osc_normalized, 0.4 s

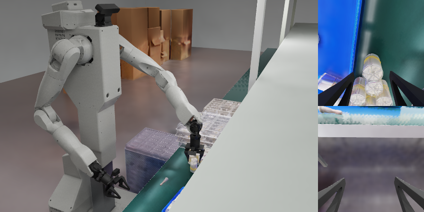R 348 -262 -52, 92 -3 -39, -3 -100 1, 89. L 654 26 75, 1 -5 -100, -99 -17 0, 63. Base. Camera 1109 -1408 955, -40 85 -34, 90 43 0

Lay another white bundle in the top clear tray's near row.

[0.000, 0.000, 0.000, 0.000, 0.000, 0.000, -0.98, -0.001, 0.007, -0.090, 0.002, 0.007, -0.002, -0.42, 0.000, 0.000, 0.000]
